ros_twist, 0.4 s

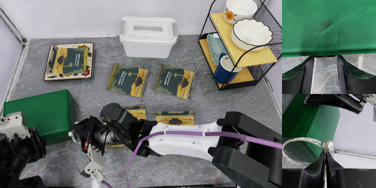R 186 199 147, -8 95 -32, 14 32 94, 3. L 164 345 76, 75 18 -64, 23 -97 1, 34. Camera -2 -8 707, 49 1 -87, 0 -100 -1

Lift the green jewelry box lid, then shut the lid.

right_twist: {linear: {x: 0.000, y: 0.000, z: 0.000}, angular: {x: 0.00, y: 0.00, z: 0.00}}
right_gripper: {position: 0.000}
left_twist: {linear: {x: 0.013, y: 0.001, z: 0.062}, angular: {x: -0.09, y: 0.34, z: 0.00}}
left_gripper: {position: 0.000}
